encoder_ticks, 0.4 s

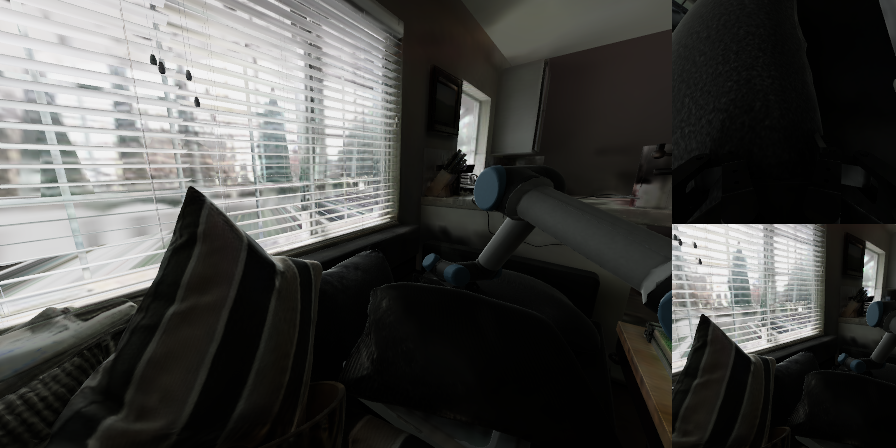R joints -221 -19 77 -139 -138 158, 481 -480 259, -57 -49 -66, 4 78 -62, 46. Camera 305 622 826, 66 -72 -21, -74 -67 -3
-463,1832,2928,468,477,3848,46

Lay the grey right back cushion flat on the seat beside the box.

-463,1836,2924,474,477,3848,64
